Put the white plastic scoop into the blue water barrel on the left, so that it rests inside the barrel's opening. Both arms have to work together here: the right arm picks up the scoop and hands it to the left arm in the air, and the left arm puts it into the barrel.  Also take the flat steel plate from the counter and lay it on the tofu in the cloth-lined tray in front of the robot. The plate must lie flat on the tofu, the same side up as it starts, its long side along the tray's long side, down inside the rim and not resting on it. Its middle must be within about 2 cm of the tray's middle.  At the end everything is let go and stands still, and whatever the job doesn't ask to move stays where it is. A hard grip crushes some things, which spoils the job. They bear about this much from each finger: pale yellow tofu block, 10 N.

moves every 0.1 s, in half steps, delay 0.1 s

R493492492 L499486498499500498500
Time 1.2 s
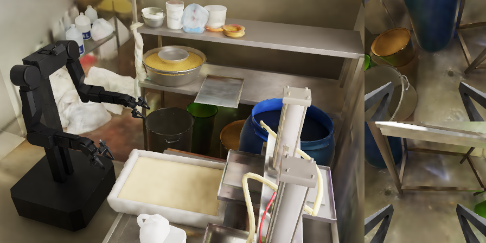C535 R399824605577554465468485406100e285799637 L444825738582554483470516406099e334799780

R488478483 L499468498497502497500
R469446458498498494500 L498424494492504490490
R448424433497498492500 L499384490489504485490
R431408414495500491500 L496356487485506480486
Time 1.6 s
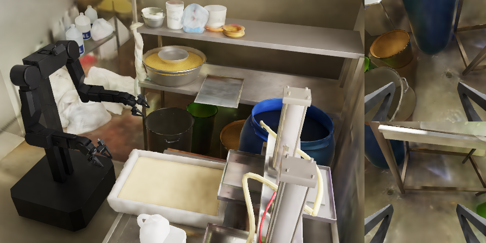C535 R395819602578555468470488405100e282798634 L443817737583552481469514406092e334799780

R431400414497498491500 L494346489484506478492
R431398414497498491494 L496342495486506477486
R432400411495498491494 L495340491486508477491
R433404409495498491495 L497336491486506477486
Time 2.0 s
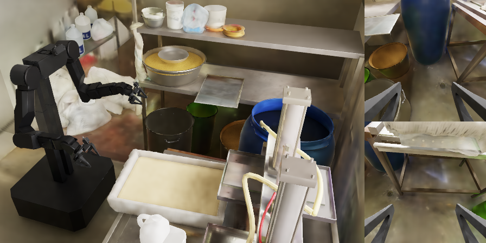C535 R382803587581551472472492404095e270792623 L441793734587542472466507406073e335799780

R433408409495498491500 L497330491485506475491
R434412404496498493495 L494332489485506475486
R435416402497498492500 L492338490486506477491
R436422397497498492491 L492348490486506477488
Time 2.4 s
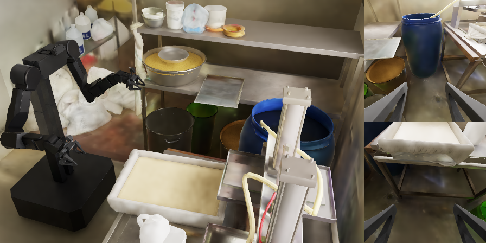C535 R371785571585546476475494403089e260782612 L441764731589529465463503407055e343797779

R432434388501500496493 L493356492487506479493
R433442383503502495489 L492398496490504484493
R436438380501502496494 L494428500496502487500
R441446387503500495491 L494468502
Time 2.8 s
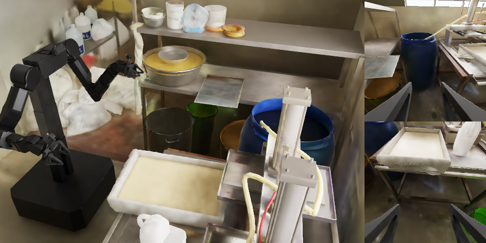C535 R361772556589541480479496402077e253772602 L440742729591516461460499408044e353794775

R443452388503502495495 L497486503
R456472414505504496495 L497494503
R471482438504504499500 L497494503
R485492469 L497494503
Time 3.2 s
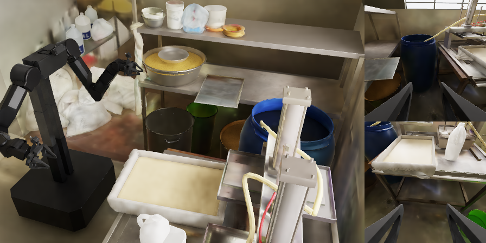C535 R351761538591538483482499402067e250759594 L440739729591515461460500408042e355794775

R492496482 L497494503
R497494491 L497494503
R497494492 L498496501
R497494492
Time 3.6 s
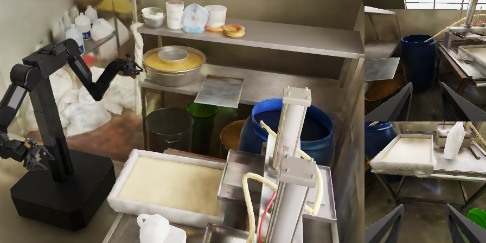C535 R350761536590539483481500402066e250757593 L440739729591515460460500408042e355793775

R499494492
R499494492
R501496496
R499496498
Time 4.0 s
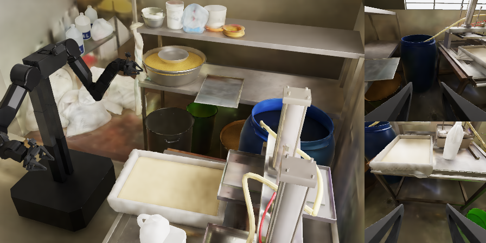C535 R350761535591539482481500402066e250757593 L440739729591514460460500408042e355793776

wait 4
B505501500
B510501498
B515502497
B519502496
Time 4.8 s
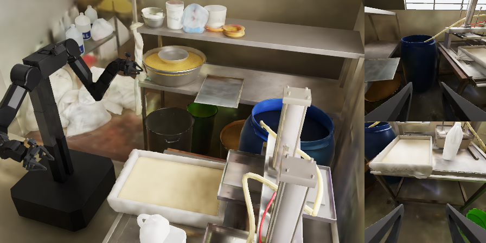C535 R350761534591538482481500402066e251757592 L440739729591514460460500408042e356793775

B521502496
B521503496
B521503496
B521503496
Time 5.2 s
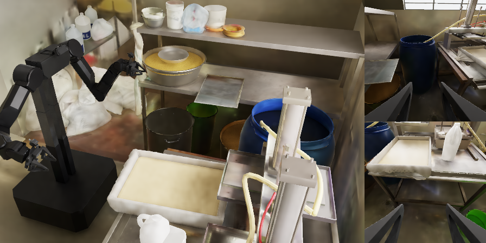C535 R353761533591538481480500402066e254757591 L444739727590514460459500409042e360793774

B521503496
B521503496
B521503496
B521503496
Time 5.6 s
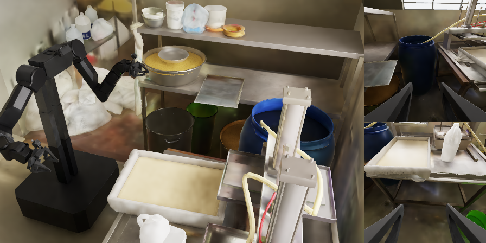C535 R356761531590538481479500402066e258757591 L449739724590514459458500409042e366793772

B521503496
B521503496
B521503496
B521503496
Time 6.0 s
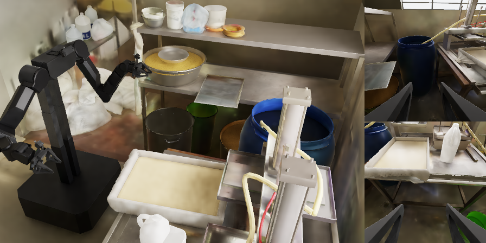C535 R360761529590538480478500402066e262757589 L455739721590514458458500409042e372793770

B521503496
B520503495
B520503496
B520503496
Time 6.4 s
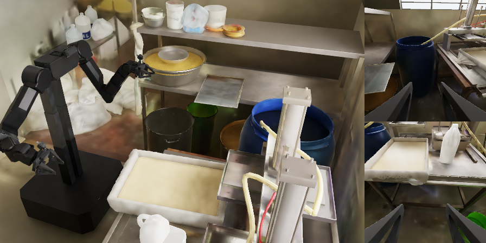C535 R363761527590538479477500403066e266757588 L460739719589514457457500410042e377793768

B521503496
B521503496
B521503496
B521503495
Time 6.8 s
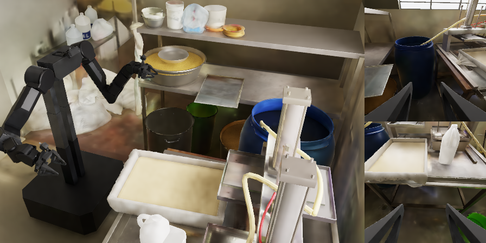C535 R367761525590538478477500403066e270757587 L465739716589514457456500410042e382793766

B521503495
B521503496
B521503496
B521503496
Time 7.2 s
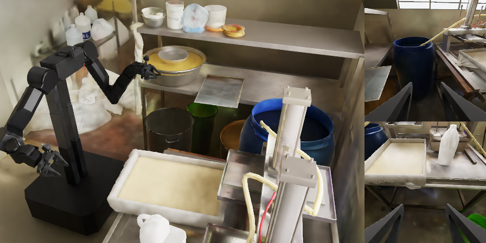C535 R369761524590538478476500403066e273757587 L469739714589514456455500411042e387793764

B521503496
B521503496
B521503496
B521503496
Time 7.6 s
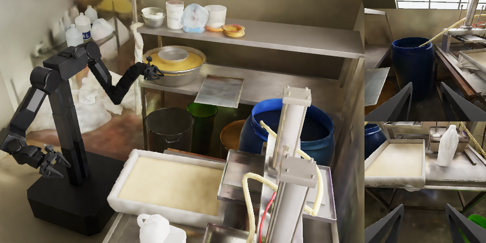C535 R373761522589538477475500403066e277757585 L474739711588514455455500411042e392793762

B521503496
B520503496
B520503495
B520503495
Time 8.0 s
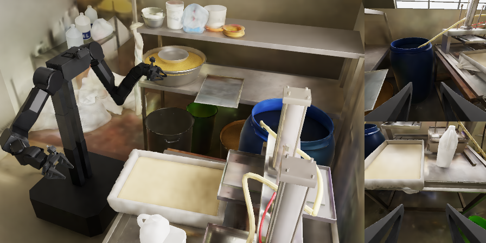C535 R376761520589538476474500403066e281757584 L479739708588514454454500411042e397793760

B521503496
B521503496
B521503496
B521503496
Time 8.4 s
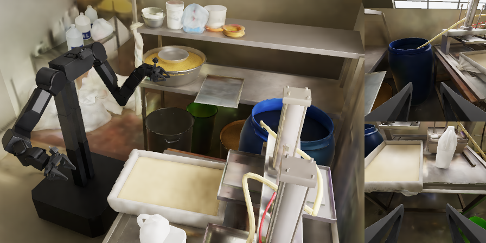C535 R379761518589538475473500404066e285757583 L484739705587514454453500412042e403793757

B521503496
B521503496
B521503496
B521503496
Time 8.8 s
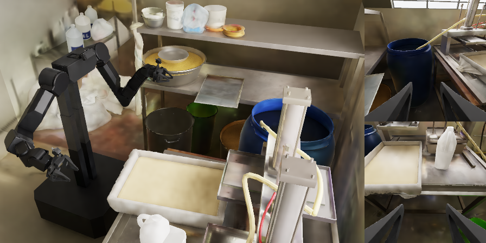C535 R383761516589538474472500404066e288757582 L489739702587514453452500412042e408793755

B521503496
B521503496
B520503495
B520503496
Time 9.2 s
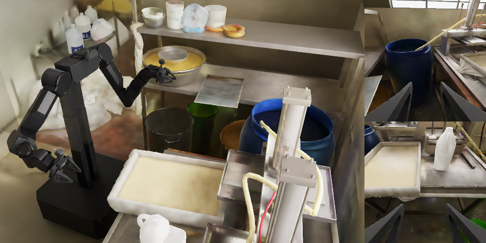C535 R385761514589538474472500404066e292757581 L493739700587514452452500412042e413793753

B520503496
B521503496
B521503496
B521503495
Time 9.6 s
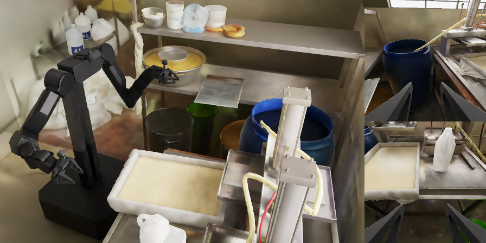C535 R389761512588538473471500404066e296757579 L498739696586514451451500413042e419793751

B521503496
B521503496
B521503496
B521503496
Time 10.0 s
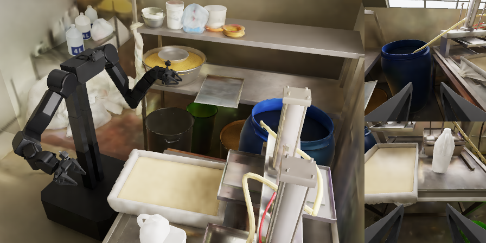C535 R392761509588538472470500405066e300757578 L503739693586514451450500413042e424793748

B521503495
B521503496
B520502496
B520502496
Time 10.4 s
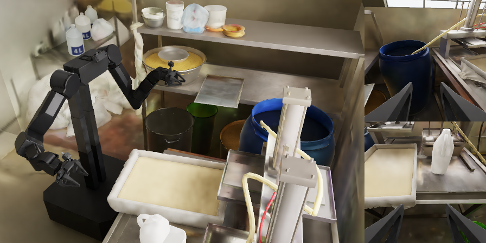C535 R395761507588538471469500405066e303757577 L507739690585514450449500414042e429793746

B520502496
B521502496
B521502495
B521502495
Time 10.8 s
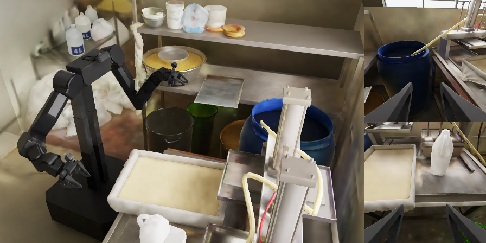C535 R398761505588538471468500405066e307757576 L512739687585514449449500414042e434793744

B521502496
B521502496
B521502496
B521502496
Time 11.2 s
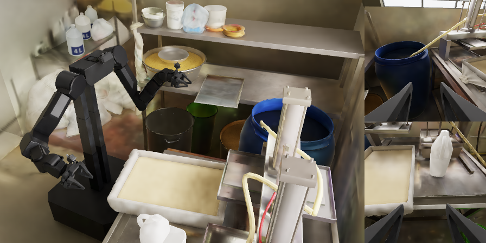C535 R401761503587538470468500405066e311757574 L517739684585514448448500415042e439793741

B521502496
B521501496
B521501496
B521501496
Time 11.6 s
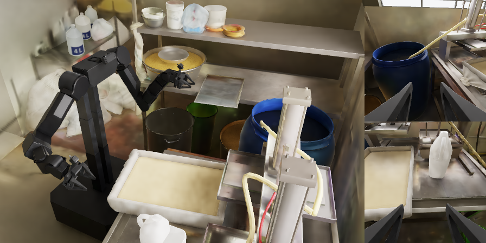C535 R404761502587538469467500406066e314757573 L521739682584514448447500415042e444793739

B521501495
B521501495
B521501496
B521501496
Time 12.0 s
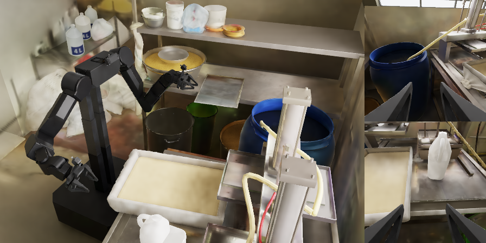C535 R407761499587538468466500406066e318757571 L526739678584514447446500416042e449793736

B521502496
B521502496
B521502496
B521502496
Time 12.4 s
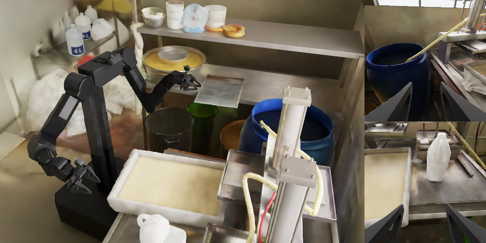C535 R410761497587538468465500406066e321757570 L530739675583514446446500416042e454793734

B521501496
B521501496
B521501495
B521501496
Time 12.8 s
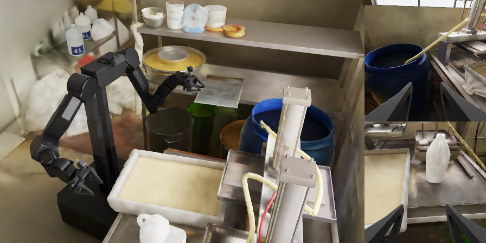C535 R413761495586538467464500407066e325757568 L535739671583514446445500416042e459793731

B521501496
B521501496
B521501496
B521502496
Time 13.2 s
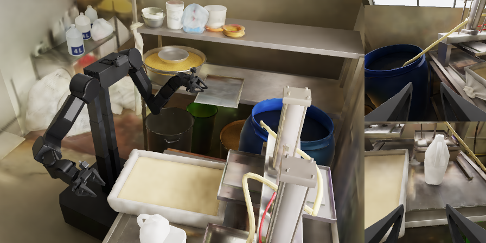C535 R416761492586538466464500407066e329757567 L539739668582514445444500417042e464793728

B521502496
B521502495
B521501495
B521501496
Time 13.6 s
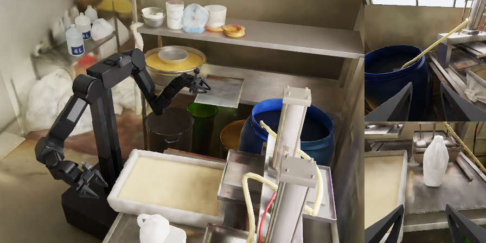C535 R419761490586538466463500407066e332757565 L544739665582514444444500417042e469793726

B521501496
B521501496
B521502496
B521502496
